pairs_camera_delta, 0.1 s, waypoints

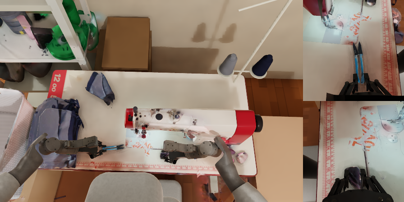R 59 254 1141, -71 22 66, 7 -92 38, 24. L -223 224 1133, 74 17 66, 13 91 -38, 14. Camera 1167, 0 -39 -92

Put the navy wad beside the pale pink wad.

R: position x=-2 y=+1 z=-1 rotation rx=+0.0 ry=-0.4 rz=+0.3 grip=-24 | L: position x=-2 y=+5 z=+15 rotation rx=-0.4 ry=+0.0 rz=-0.2 grip=-14
